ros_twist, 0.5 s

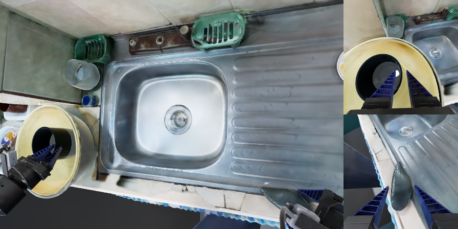R 145 -225 26, 18 62 -76, 90 -42 -13, 73. L 243 486 122, 71 -14 -69, -20 -98 -1, 32. Camera 306 -202 696, 8 42 -90, 4 -91 -42

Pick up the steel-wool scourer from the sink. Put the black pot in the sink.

right_twist: {linear: {x: 0.002, y: 0.008, z: -0.008}, angular: {x: 0.00, y: 0.00, z: 0.00}}
right_gripper: {position: 0.072}
left_twist: {linear: {x: 0.003, y: -0.001, z: -0.012}, angular: {x: 0.00, y: 0.00, z: 0.00}}
left_gripper: {position: 0.032}
